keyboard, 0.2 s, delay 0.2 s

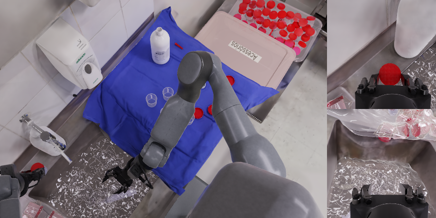R -227 1212 103, -64 69 -33, -70 -34 63, 67. L -507 1144 163, -10 92 38, 98 2 20, 51. Camera 1498, 0 94 35, 100 0 0

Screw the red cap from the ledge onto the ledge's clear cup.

L> a5 w3 i1 q2 x41
